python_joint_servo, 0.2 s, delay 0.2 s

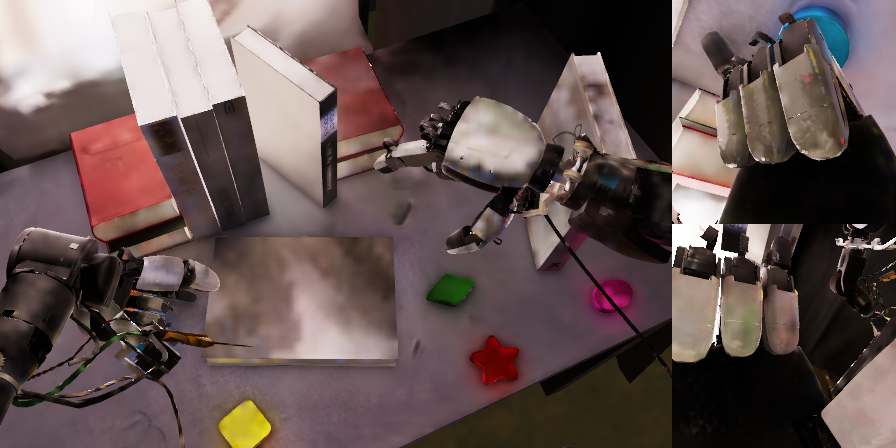R joints -50 -40 56 -7 56 -39, 438 -192 174, 2 77 -63, -81 -35 -46, 98, tips 32 135 72, 36 9 81, 25 77 8, 41 75 -4, 54 73 -18. L joints 18 -85 100 7 59 -33, 498 87 47, 25 -87 -43, 27 48 -83, 52, tips 35 -110 79, 35 -32 82, 24 -73 13, 39 -71 1, 54 -71 -12. Camera 176 39 738, 43 -20 -88, -42 -91 0
right.servo_j([-0.873, -0.690, 0.983, -0.121, 0.981, -0.688])
right.gripper.move(0.098)
right.move_thumb(0.032, 0.135, 0.072)
right.move_index(0.036, 0.009, 0.081)
right.move_middle(0.025, 0.077, 0.008)
right.move_ring(0.041, 0.075, -0.004)
right.move_little(0.054, 0.073, -0.018)
left.servo_j([0.315, -1.484, 1.744, 0.129, 1.024, -0.581])
left.gripper.move(0.052)
left.move_thumb(0.035, -0.110, 0.079)
left.move_index(0.035, -0.032, 0.082)
left.move_middle(0.024, -0.073, 0.013)
left.move_ring(0.039, -0.071, 0.001)
left.move_little(0.054, -0.071, -0.012)

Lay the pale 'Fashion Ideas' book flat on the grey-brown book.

right.servo_j([-0.714, -0.619, 0.972, -0.321, 0.917, -0.681])
right.gripper.move(0.071)
right.move_thumb(0.035, 0.122, 0.073)
right.move_index(0.039, 0.022, 0.081)
left.servo_j([0.271, -1.326, 1.594, 0.132, 1.055, -0.580])
left.gripper.move(0.059)
left.move_index(0.035, -0.033, 0.082)
